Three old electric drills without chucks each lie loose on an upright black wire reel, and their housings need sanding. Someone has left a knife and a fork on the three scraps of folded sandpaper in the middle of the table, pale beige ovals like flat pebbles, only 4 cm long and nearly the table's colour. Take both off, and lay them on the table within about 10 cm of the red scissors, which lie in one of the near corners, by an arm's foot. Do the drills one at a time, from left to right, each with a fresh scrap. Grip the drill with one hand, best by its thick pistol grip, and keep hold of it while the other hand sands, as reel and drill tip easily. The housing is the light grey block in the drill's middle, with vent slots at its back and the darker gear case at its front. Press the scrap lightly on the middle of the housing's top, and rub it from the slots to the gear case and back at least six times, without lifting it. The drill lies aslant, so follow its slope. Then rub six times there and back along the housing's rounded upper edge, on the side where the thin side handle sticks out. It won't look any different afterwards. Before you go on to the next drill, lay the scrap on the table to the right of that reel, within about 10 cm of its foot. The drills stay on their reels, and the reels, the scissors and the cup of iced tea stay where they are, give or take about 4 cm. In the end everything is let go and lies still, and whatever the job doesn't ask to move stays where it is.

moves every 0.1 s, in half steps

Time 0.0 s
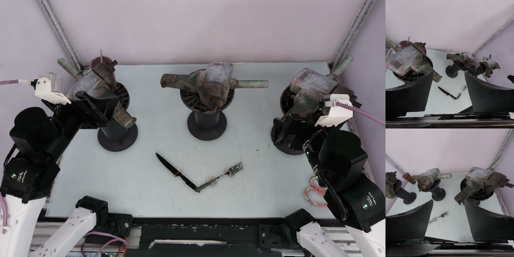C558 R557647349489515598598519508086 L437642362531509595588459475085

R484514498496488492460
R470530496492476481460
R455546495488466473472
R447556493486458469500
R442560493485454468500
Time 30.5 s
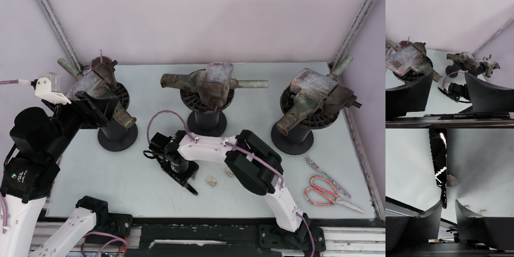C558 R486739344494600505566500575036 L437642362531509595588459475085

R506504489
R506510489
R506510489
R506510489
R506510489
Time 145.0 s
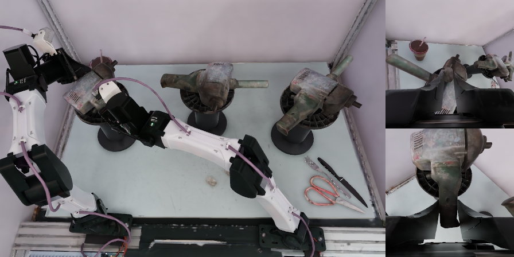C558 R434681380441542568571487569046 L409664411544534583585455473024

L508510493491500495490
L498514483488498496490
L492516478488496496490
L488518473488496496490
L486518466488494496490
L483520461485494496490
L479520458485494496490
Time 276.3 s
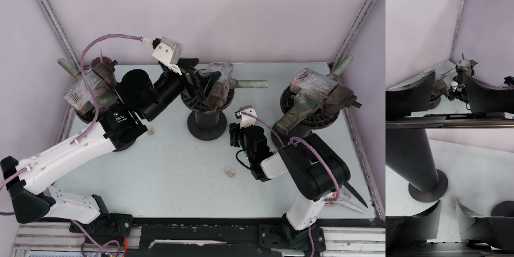C558 R530723389472532590596501529040 L504627375570484570568485429075

R475538381462468480500
R479532381464468482500
R485532381466468481500
R489536382468468482500
R499544405472476483500
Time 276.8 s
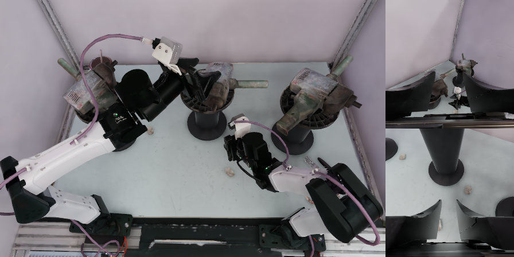C558 R524720373458543580589501546040 L504627375570484570568485429075

R504548411474478485500
R506546418477480484500
R505540420478480485500
R503532431481482488500
R504536440484486488500
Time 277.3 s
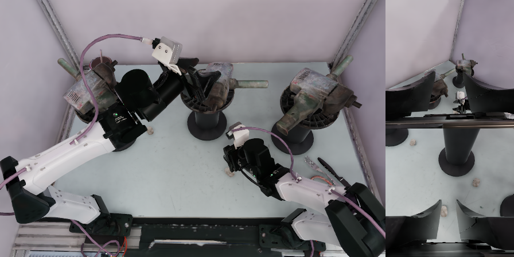C558 R522721363452550572584502555040 L504627375569484570568485429075

R507544447486488489500
R507546449487488490500
R508542455489490491500
R507536459491490493500
R504532460492488494500
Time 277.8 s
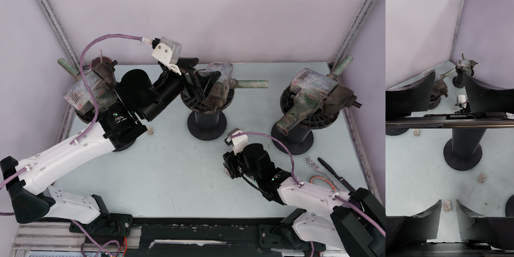C558 R522723358450553568581502558040 L504627375569484570568485429075

R504532462492490494500
R506532467492492494500
R507530472493494492500
R509528476493496492500
R509526479493496492500
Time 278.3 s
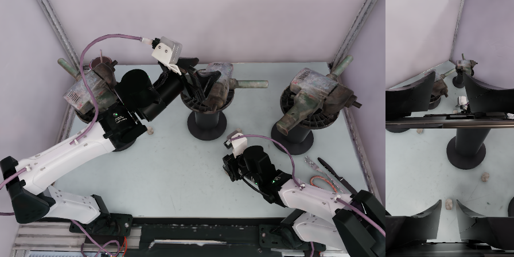C558 R521724356447553567579502561040 L504627375569484570568485429075

R509526479493496492500
R510526480493496492500
R509524482494496495500
R507516488
R502508494
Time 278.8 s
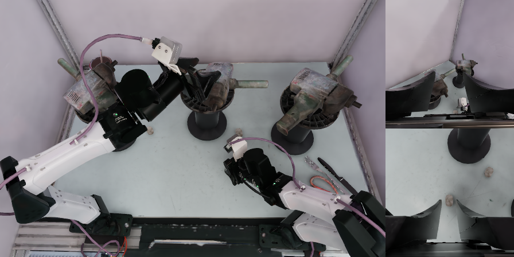C558 R523727353448557564578502562040 L504627375569484570568485429075

hold
hold
hold
hold
hold
R497504508506502505500
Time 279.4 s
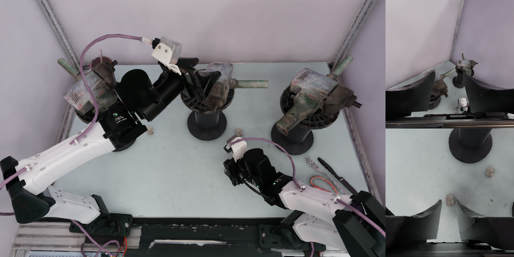C558 R522727353447557563578502563040 L504627375569484570568485429075

R492508514511500509500
R492518514513500510500
R489518517515500510500
R491510518515502510500
R491502518514502508500
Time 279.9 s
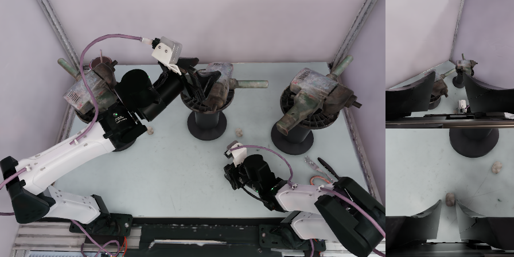C558 R523735352446555564577502563040 L504627375569484570568485429075

R492496517511502509500
R493496515508502506500
R497502510506502505500
R498508509
R501510506502502501500
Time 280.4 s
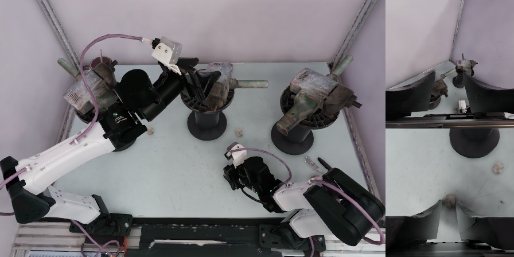C558 R522737353445553565577502564040 L504627375569484570568485429075

R499504507
R498496509
R500496510
R501496508
R499496507
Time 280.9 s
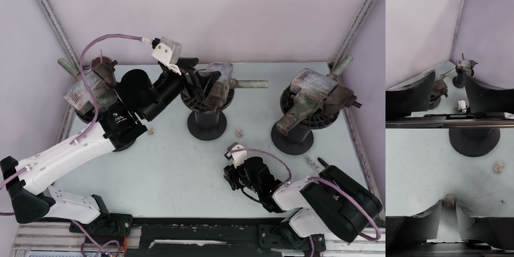C558 R522737353446553565577502563040 L504627375569484570568485429075

R498496506
R498496506
R499496504
R499496504
R498496503
R498496503
R498496503
R498496503
R499496502
R498496503
R498496503
R499496502
R499498502
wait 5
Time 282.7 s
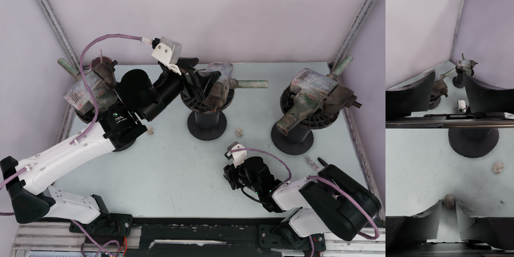C558 R522737354446553565578502563040 L504627375569484570568485429075

R499498502502500501487
R499498502502500501487
R499498502502500501490
hold
hold
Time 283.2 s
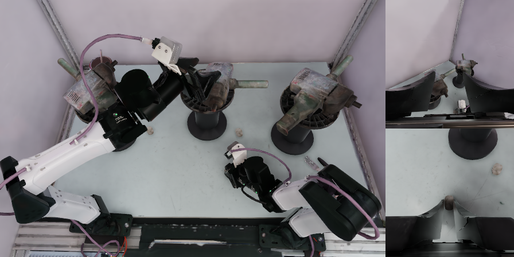C558 R522736354445551566578502563027 L504627375569484570568485429075

hold
R501504498
R502504497
R502504497
R502504497
R502504497
R502504497
R502504497
R502504497
R502504497
R502504497
R502504497
R501504498
R502504497
R502504497
hold
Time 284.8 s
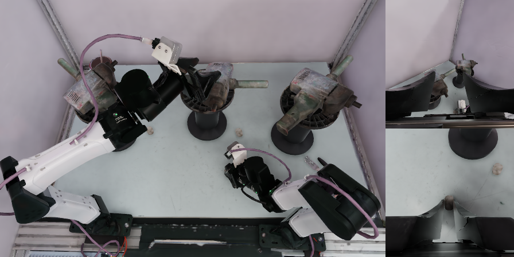C558 R522736354445551566578502563027 L504627375569484570568485429075

hold
R501504498
R501506498
R500504500
hold
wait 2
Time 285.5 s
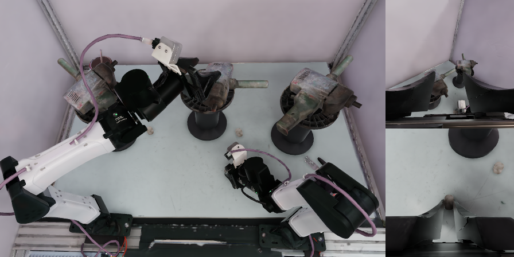C558 R522737354445552566578502563027 L504627375569484570568485429075

R500500500500500500474
R500500500500500500474
R500500500500500500477
R500500500500500500477
R500500500500500500477
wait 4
R502490497497500498490 L515516504493502505500
R507480495494500495490 L528532507489502511500
